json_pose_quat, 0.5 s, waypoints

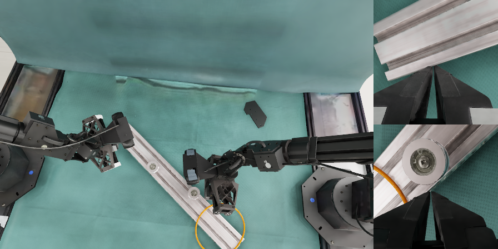R -16 -112 33, -35 30 -89, 94 15 -32, 0. L 117 180 34, 42 -17 -89, -83 -47 -31, 0. Camera -109 -59 719, 41 4 -91, 11 -99 0
{"right": {"position": [-0.016, -0.112, 0.033], "rotation": [0.235, -0.652, -0.720, 0.007], "gripper": 0.000}, "left": {"position": [0.117, 0.180, 0.034], "rotation": [0.043, -0.826, 0.514, -0.229], "gripper": 0.000}}

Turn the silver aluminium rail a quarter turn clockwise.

{"right": {"position": [-0.062, -0.093, 0.027], "rotation": [0.231, -0.612, -0.756, -0.026]}, "left": {"position": [0.185, 0.126, 0.031], "rotation": [0.004, -0.848, 0.474, -0.236]}}
